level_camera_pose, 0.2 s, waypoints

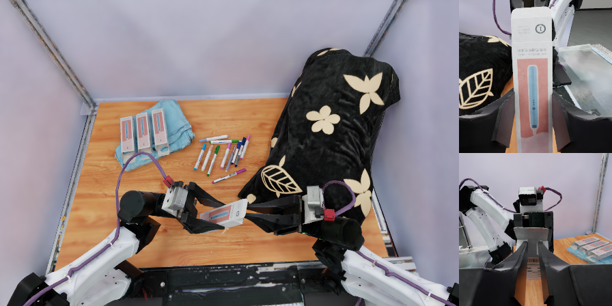R 50 564 167, -88 -45 12, 12 3 99, 13. L -13 629 171, 98 -14 -15, -16 -2 -99, 48. Camera 902, 1 87 49, 100 -1 0
R512641292412455512512503599013 L497657293598486485484498401048

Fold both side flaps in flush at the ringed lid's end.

R512642291412454512512503599012 L497657293598486485484498401037
